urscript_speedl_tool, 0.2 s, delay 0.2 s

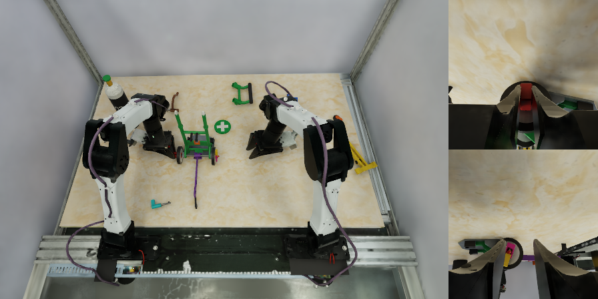R 70 894 489, -28 95 -13, 21 -7 -98, 34. L -236 911 495, 2 97 -23, 5 23 97, 14. Camera 946, -3 87 49, 100 4 0

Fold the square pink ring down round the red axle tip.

speedl(in_tool([0.000, 0.000, 0.000, 0.00, 0.00, 0.00]), a=5) # right
rq_move(156) # right
speedl(in_tool([-0.005, 0.000, 0.001, -0.03, 0.01, 0.00]), a=5) # left
rq_move(171) # left
